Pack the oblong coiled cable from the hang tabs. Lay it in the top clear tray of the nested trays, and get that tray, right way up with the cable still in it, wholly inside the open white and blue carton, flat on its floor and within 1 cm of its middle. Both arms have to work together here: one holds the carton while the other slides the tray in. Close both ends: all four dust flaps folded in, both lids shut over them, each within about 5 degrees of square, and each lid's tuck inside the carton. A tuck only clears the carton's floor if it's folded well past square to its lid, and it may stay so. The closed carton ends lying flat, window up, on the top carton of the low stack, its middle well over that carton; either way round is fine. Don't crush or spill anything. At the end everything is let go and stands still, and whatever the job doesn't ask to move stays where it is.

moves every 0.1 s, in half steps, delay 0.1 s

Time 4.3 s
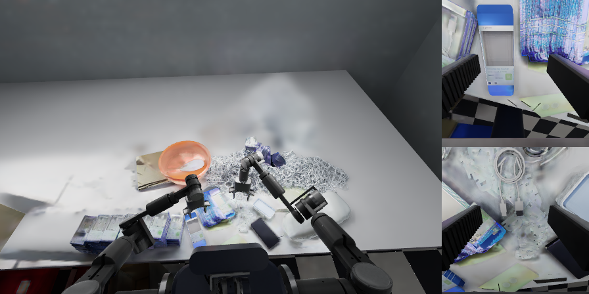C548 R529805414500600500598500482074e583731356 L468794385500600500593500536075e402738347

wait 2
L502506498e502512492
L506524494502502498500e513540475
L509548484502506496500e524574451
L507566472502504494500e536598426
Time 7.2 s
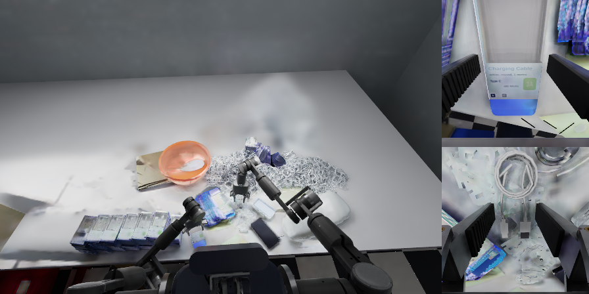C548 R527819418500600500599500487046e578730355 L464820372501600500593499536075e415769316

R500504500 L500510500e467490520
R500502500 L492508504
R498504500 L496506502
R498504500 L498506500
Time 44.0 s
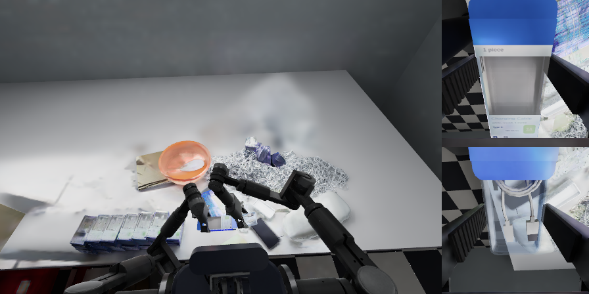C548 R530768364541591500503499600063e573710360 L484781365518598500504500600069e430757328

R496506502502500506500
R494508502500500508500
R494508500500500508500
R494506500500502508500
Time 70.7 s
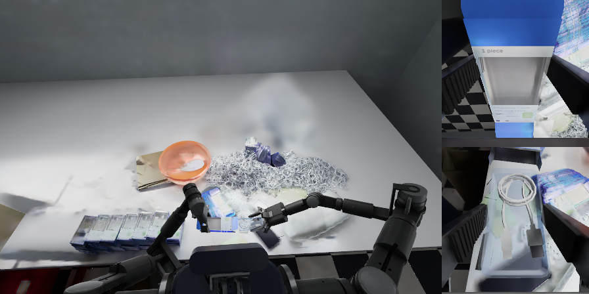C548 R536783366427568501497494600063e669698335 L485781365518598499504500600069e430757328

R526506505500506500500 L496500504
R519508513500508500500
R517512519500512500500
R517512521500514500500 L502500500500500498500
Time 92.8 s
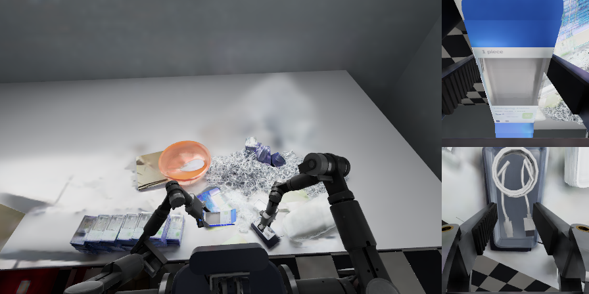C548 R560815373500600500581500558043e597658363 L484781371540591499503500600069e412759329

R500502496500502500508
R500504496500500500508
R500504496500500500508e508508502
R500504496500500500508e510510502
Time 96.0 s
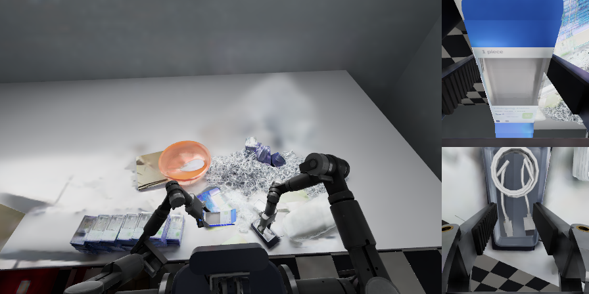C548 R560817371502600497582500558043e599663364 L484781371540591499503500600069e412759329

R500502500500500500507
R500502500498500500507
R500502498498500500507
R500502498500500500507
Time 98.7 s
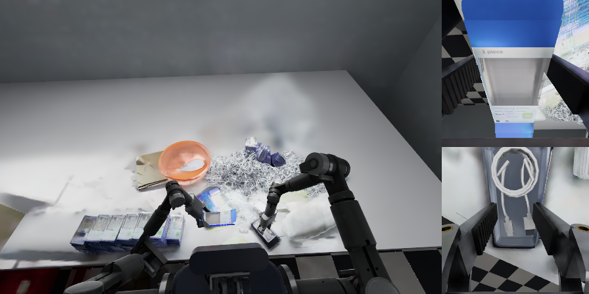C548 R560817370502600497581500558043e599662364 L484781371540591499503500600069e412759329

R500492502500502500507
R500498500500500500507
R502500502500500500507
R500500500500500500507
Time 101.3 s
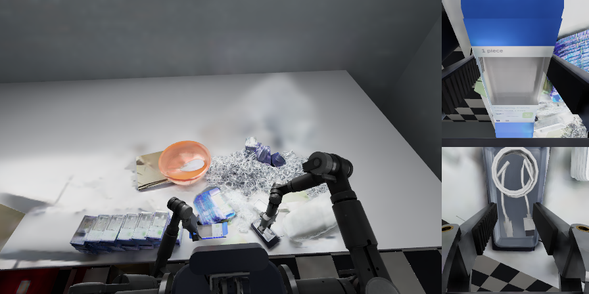C548 R560816371500600499582500557043e602662364 L472807364527596501495501600069e433773301

R500500500500500500507 L489526487502498502500
R502500500500500500507 L490524490502496502500
R500500500500500500508 L492520490
R500500500500500500508 L494520492
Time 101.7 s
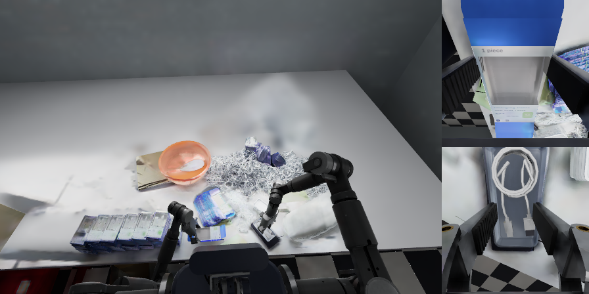C548 R560816371500600499582500557043e602662364 L470812363525597501493500600069e433775297

R500500500500500500508 L494520494
R500500500500500500508 L496520494500498502500
R500500500500500500507 L496520494
R500500500500500500507 L496518496e446512507
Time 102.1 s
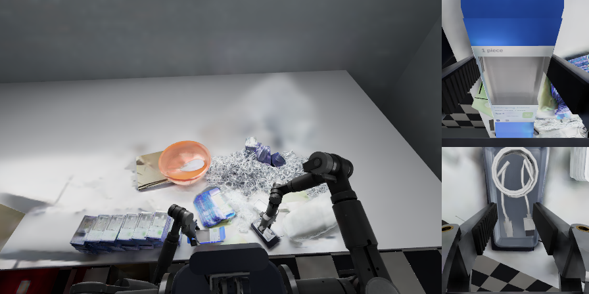C548 R560816371500600500582500557043e602662364 L469815362525597502493500600069e431776295

R500500500500500500508 L496516496e435512515
R500500500500500500508 L484512499
R500500500500500500507 L492510502
R500500500500500500507 L500510502e457504514
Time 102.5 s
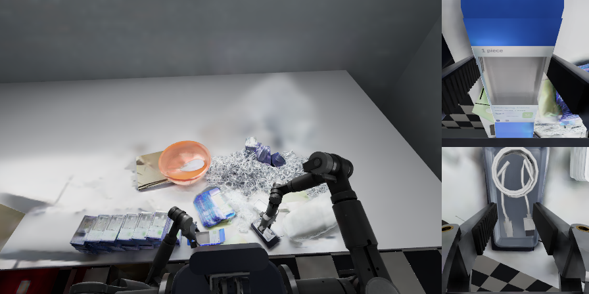C548 R560816371500600500582500557043e602662364 L469818361524597502493500600069e423778295

R500500500500500500508 L500510498e445504519
R500500500500500500508 L490512502
R500500500500500500508 L494510502
R500500500500500500508 L498508500e469500513
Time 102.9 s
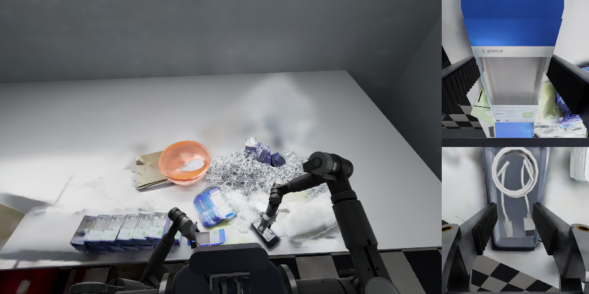C548 R560816371500600500582500557043e602662364 L469820361524597502493500600069e416778297

R500500500500500500508 L498508500e461498516
R500500500500500500508 L492506502
R500500500500500500507 L496504502
R500500500500500500507 L500506500
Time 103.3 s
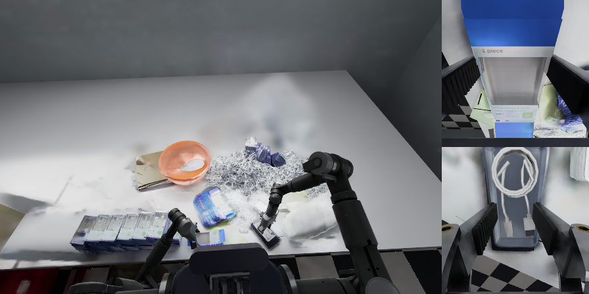C548 R560816371500600500582500557043e602662364 L469821361524597502493500600069e412778299

R500500500500500500508 L500506500e471496513
R500500500500500500508 L500506500e467496516
R500500500500500500508 L492506504
R500500500500500500507 L496504500
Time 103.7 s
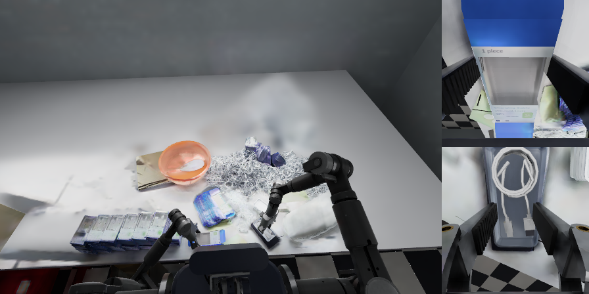C548 R560816371500600499582500557043e602662364 L469823361524597502493500600069e408778300

R500500500500500500507e508506500 L500504500
R500500500500500500508e508506500 L500506500
R500500500500500500508 L500506500e484498507
R500500500500500500508 L500504500e484496509
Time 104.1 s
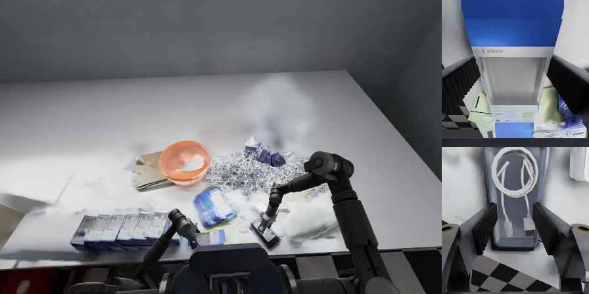C548 R560816371500600499582500557043e603663364 L469824361525597502493500600069e407778300

R500500500500500500507 L496506502
R500500500500500500508 L498506500
R500500500500500500508
R500500500500500500507
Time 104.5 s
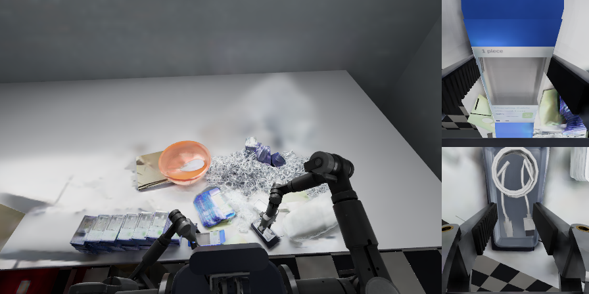C548 R560816371500600500582500557043e603663364 L469824361524597502493500600069e406777301

R500500500500500500507
R500500500500500500508
R500500500500500500508
R500500500500500500495 L500500500500500502514
R500500500500500500495 L500500500500500502507
R500500500500500500495 L502500500500500500506
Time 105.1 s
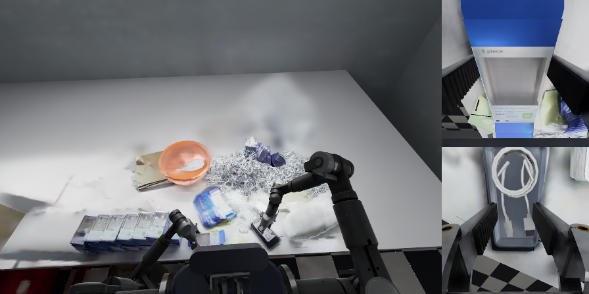C548 R560816371500600499582500557041e603663364 L468824361524597502493500600073e406777301

hold
hold
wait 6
R500498500 L500494500
L500488500
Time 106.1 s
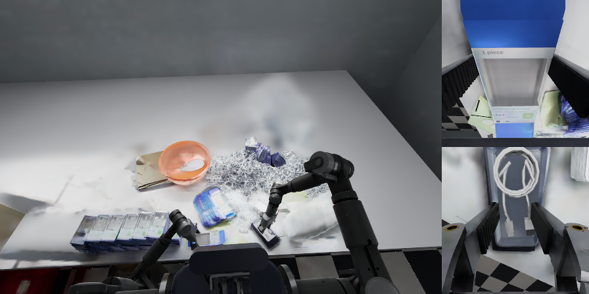C548 R560816371500600499582500557039e603663364 L468825361523597501493500600074e406777301

R500496500 L502486502
R500496500 L502486502
L502490502
R500498502 L502492502
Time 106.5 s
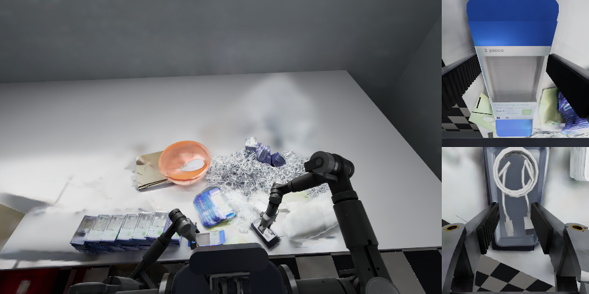C548 R560816371500600499582500557039e603662364 L468822361523597502493500600074e406777302

R498498504 L500492500
R498498506 L500490500
R498498504 L500492500
R498500504 L502492502
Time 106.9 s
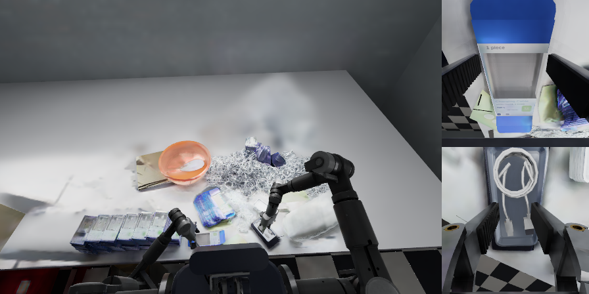C548 R560816372500600499582500558039e603662364 L468821361523597502493500600074e407777303

L502494502
R498500502 L500494500
L500494500e553508472
R498500502 L504494500e564508469
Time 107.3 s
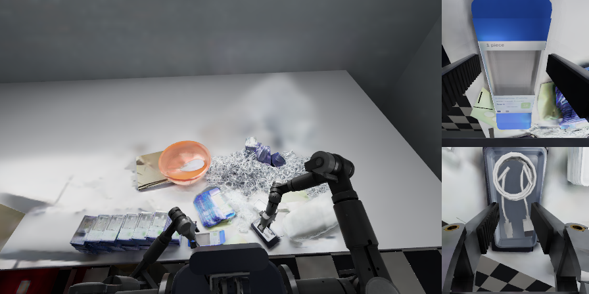C548 R559816373500600500582500557039e603663364 L467819362522597503493499600074e410777302

R500498504 L512494495
L506494496
R498500502 L502494500e543500482
R498500504 L504494500e547500480
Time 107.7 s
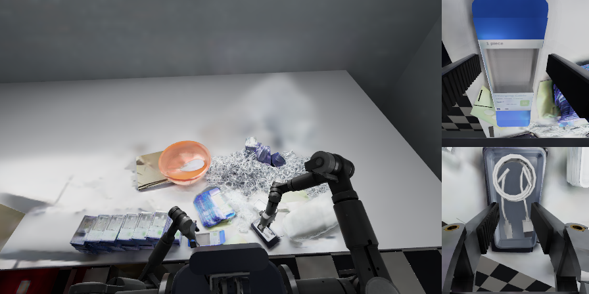C548 R559816373500600500582500557039e603663364 L467818362523597502493499600074e418777299

L506494498
L504494498
R498500502 L502496500e533498488
L502496500e535496486
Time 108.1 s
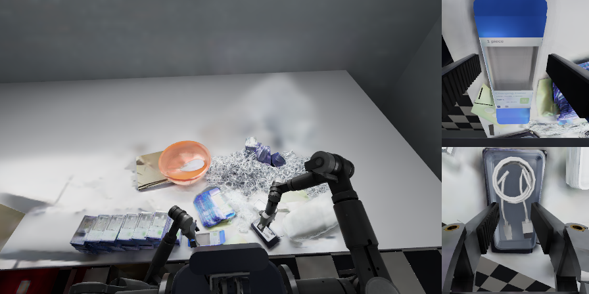C548 R559816373500600500582500557039e603663364 L468817362523597503493499600074e424777296

L506496496
hold
hold
hold
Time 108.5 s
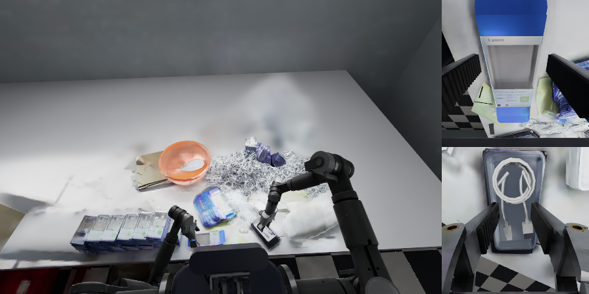C548 R559816374500600500582500557039e603663364 L468816361523597502493500600074e428777295

R500500502500500500536 L512496505500500496500
R500500500500500500536 L522492509500498494500
R500500500500500500527 L526492509500498494500
R500500500500500500509 L522492507500498494500e465502520
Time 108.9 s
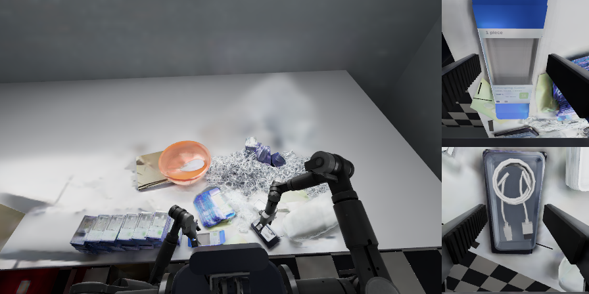C548 R559816374500600500582500558073e603663364 L471816362526596502492500600074e427777296

L522492507502498494500e453502526
L514494511
L520492511500498496500
L525488511500498494500e473496523
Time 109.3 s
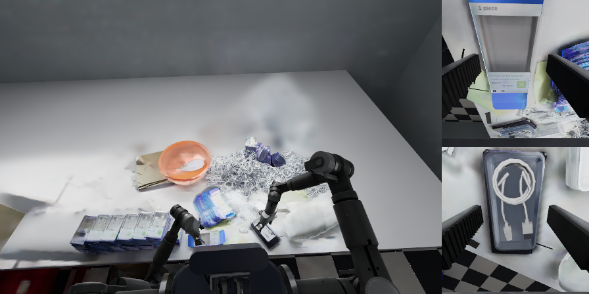C548 R559816374500600500582500558073e603663364 L476814364530595503490500600074e423776299

L525488511500498494500e461496528
L515492513502500496500
L518492509
L522492509500498496500e477496519
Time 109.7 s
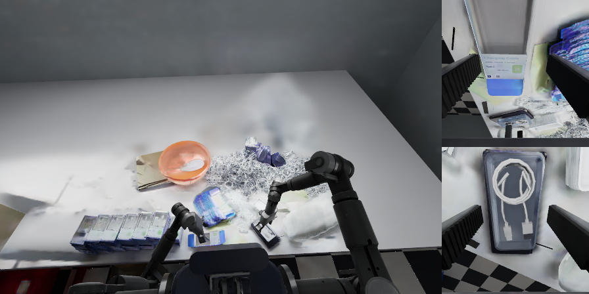C548 R559816374500600500582500558073e603663364 L481812366534594504489500599074e420775303

L526490509500498494500e469494523
R500500500 L518492511502498496500
R502500502 L522492511502498494500
R502500502 L526490509502498494500
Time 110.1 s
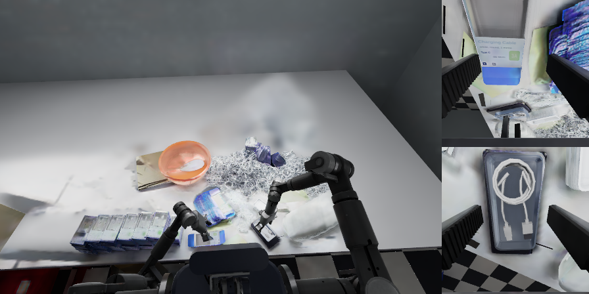C548 R559816374500600500582500558073e603663364 L487810368538592505487499599074e418774306

R500502500 L524490509500498494500e491494516
L526490509500498494500e487494517
R500502500 L520492511502498496500
L524490509500498494500
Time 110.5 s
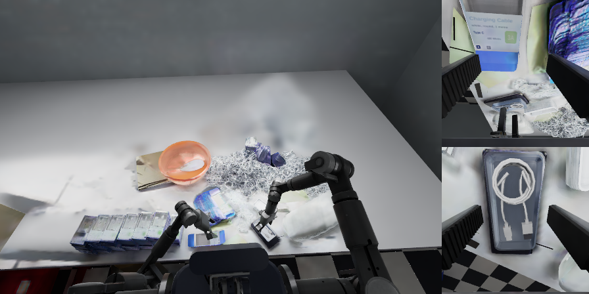C548 R559816374500600499582500558073e603663364 L493808370542590507486499599074e418773308

R500504500 L526490509500498494500
L526490509500498494500
R500504500 L526488509500498494500e497494512
L525488511500498494500e495494514
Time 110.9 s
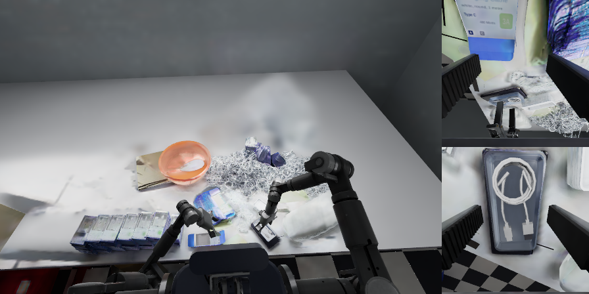C548 R559816374500600499582500557073e603664364 L499805372547588507484500599074e419773309

R500502500 L524490511502500496500
R500504500 L526492509502498494500
R500504500 L526492505500498492500
R500504500 L526492503500498490500
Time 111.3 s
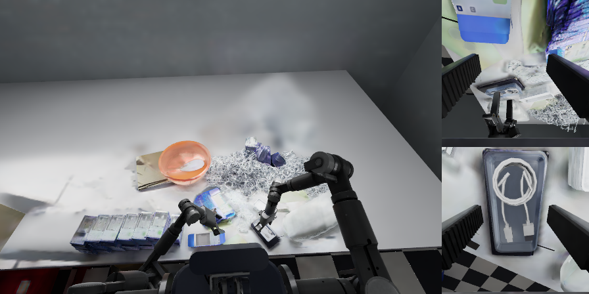C548 R559817374500600499582500557073e603664364 L503803374550586509483499599074e420772310

R500504500 L528490507502498490500
R500504500 L526492505500498492500e494500502
R500504500 L526492505500498492500e494498506
L514498503
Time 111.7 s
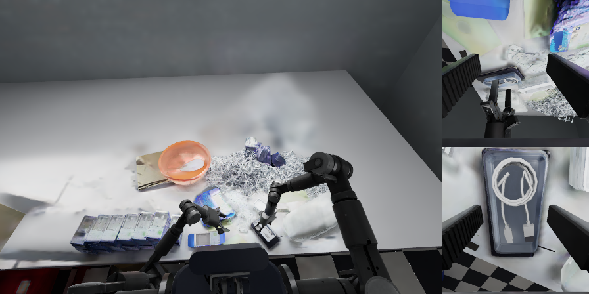C548 R559818374500600499582500557073e603665364 L510801375556582510482500598074e421773309

R500502500 L516496499502496490500
R500504500 L524494497505494482500
R500504500 L526498493505496480500
L514502493500498490500
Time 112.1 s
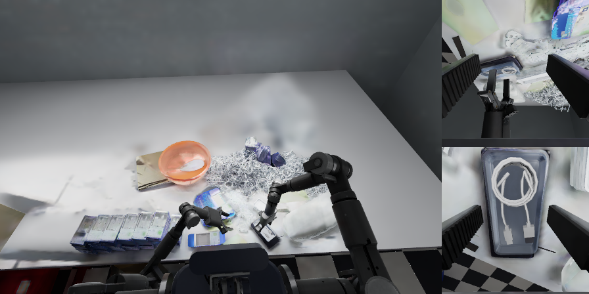C548 R559818374500600499582500557073e603665364 L514799376565575515479498598074e419775304

R500502500 L513502489503496486500e477516469
R500504500 L521498489507494476500e470524447
L511508484503496484500
L511508484503496484500
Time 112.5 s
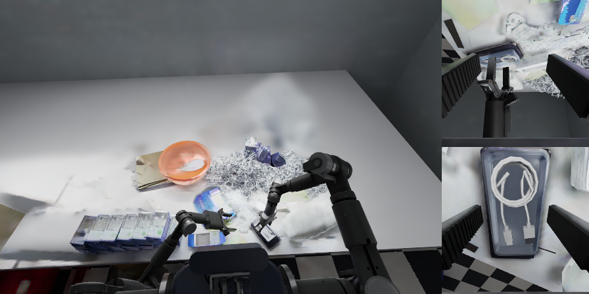C548 R559819374500600499582500557073e603665364 L518800373572566519475498597074e416779295

L515504487505494478500
L511508482503494482500
L509508482503496484500e468512462
L511504484503496482500e459510468
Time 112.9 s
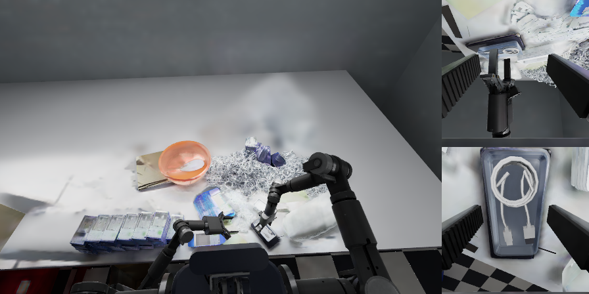C548 R559819374500600499582500557073e603666364 L521798372581553525471498596074e413782285

L505510484503496486500
L505508486502498490500
L505508488502498490500
L506506490503496488500e471504485
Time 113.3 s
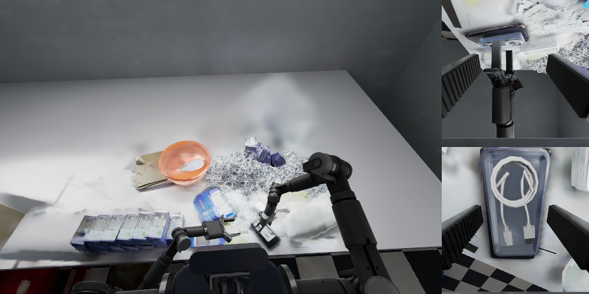C548 R559819374500600499582500557073e603666364 L523799370585544528469498595074e408783280

L506506490500498490500e467502488
L502508490502500492500
L502504492502498492500
L502506490500498494500
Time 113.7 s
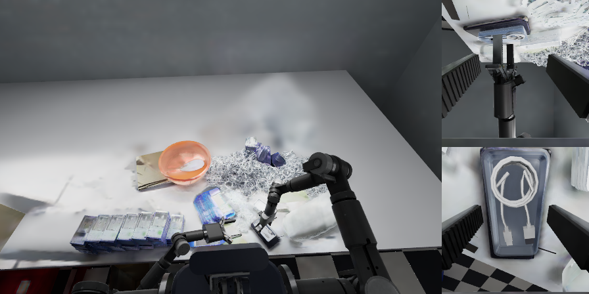C548 R559819374500600499582500557073e603666364 L524799368588537531468499595074e404784277

L504504494500498494500e476500501
L502504496500498494500e472498505
L500508492502500496500
L502504494
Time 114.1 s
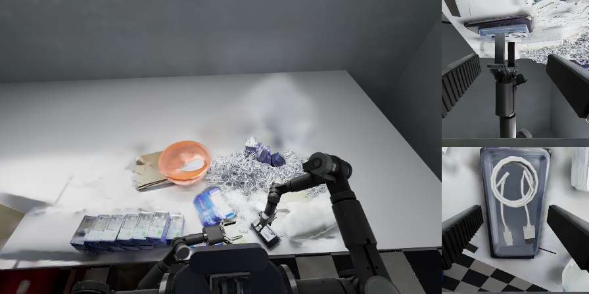C548 R559819374500600499582500557073e603666364 L525799367589533532466499594074e401784275

L502504494500500496500
L504500496502498494500
L502504496
L502502494500500496500e482498503
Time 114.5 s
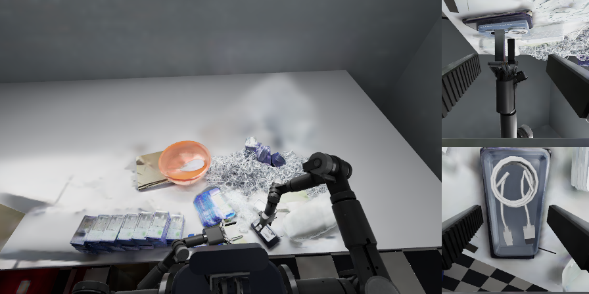C548 R559819374500600499582500557073e603666364 L525799366589530533465500594074e399784274

L504500496500500494500e476498507
L500506494502500496500
L502504496502498496500
L502504494500498496500
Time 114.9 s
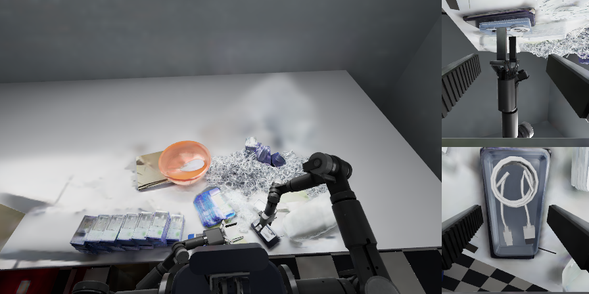C548 R559819374500600499582500557073e603666364 L526799366590526534464499593074e397784274

L504502494500500494500
L502502496e486498507
L498504498
hold
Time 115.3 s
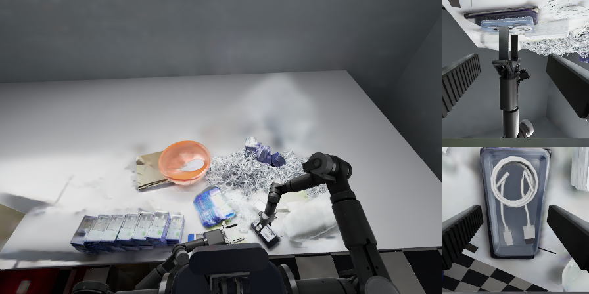C548 R559819374500600499582500557073e603666364 L527800365591523534465501594074e395784274

hold
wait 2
R500500500500500498495
R500500500500500498495
R500500500500500500495
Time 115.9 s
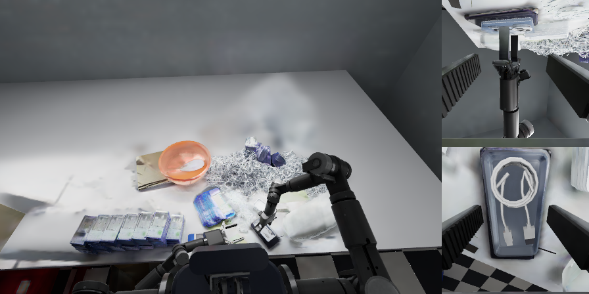C548 R559819374501600499582500557070e602666364 L527800365591523534465501594074e395784274

R502500500500500500494
R500500500500500500494
R500500500500500500494
R500500500500500500494
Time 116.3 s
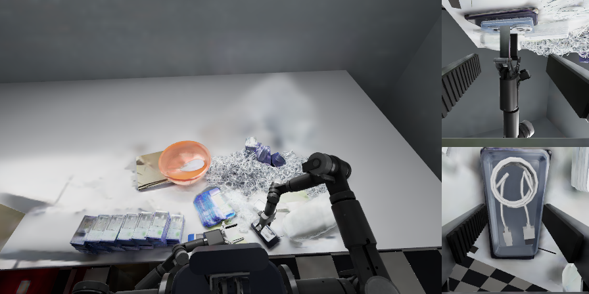C548 R559819374500600499582500557063e602666364 L526800365591523534465501594074e395784274

R500500500500500500494
R500500500500500500495
R500500500500500500495
R500500500500500500507
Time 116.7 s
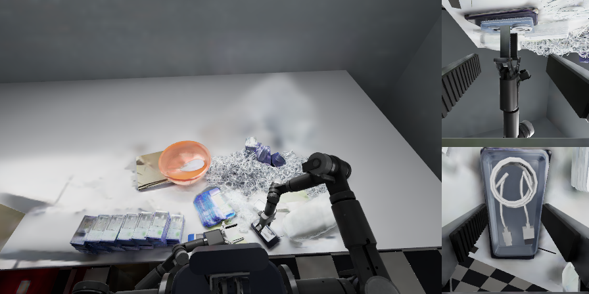C548 R559819374500600499582500557062e602666364 L526800365591523534465501594074e395784274

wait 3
R500498500
R500496498
R500490500
R500488500
